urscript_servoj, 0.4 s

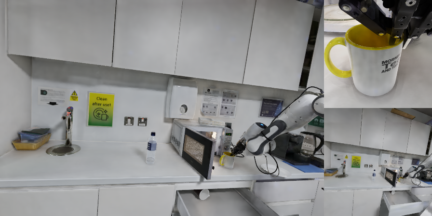R joints -5 1 -6 -144 -8 180 10, 588 -104 83, 55 -13 -83, -22 -98 0, 9. Camera -115 962 509, 86 -50 -11, -49 -87 11
servoj([-0.0808, 0.0193, -0.1123, -2.5134, -0.1437, 3.1373, 0.1762])
rq_move(228)

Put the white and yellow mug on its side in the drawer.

servoj([-0.0845, -0.0518, -0.1021, -2.4769, -0.0960, 3.0293, 0.1275])
rq_move(254)
